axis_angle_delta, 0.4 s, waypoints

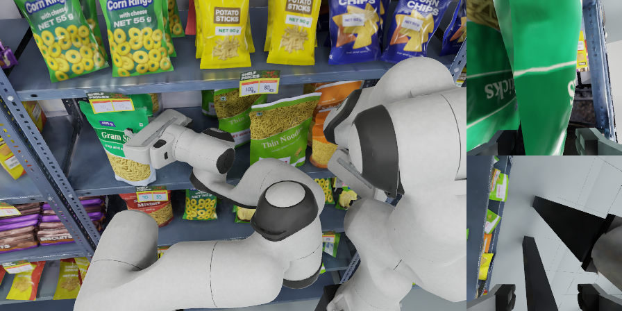R 251 -283 66, -33 31 -89, -92 -31 23, 51. L 428 289 229, 55 83 -1, -83 55 11, 45. Camera -290 96 865, 67 -7 -74, -10 -99 0

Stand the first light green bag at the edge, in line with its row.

right position: 0.0 0.0 0.0; rotation: -0.47 -0.72 -0.51 0.1; gripper: 5.4
left position: -2.8 -8.1 1.1; rotation: 0.25 0.21 -0.94 14.7; gripper: 7.0
